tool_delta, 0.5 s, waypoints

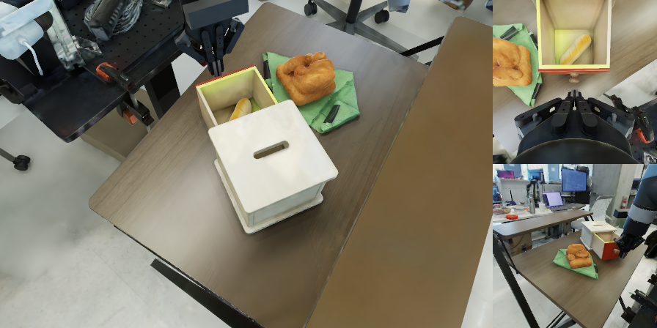R -60 469 448, 7 99 -16, -91 0 -41, 1. Camera 537, 0 89 45, 100 0 0

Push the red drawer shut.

R552500509500500500499
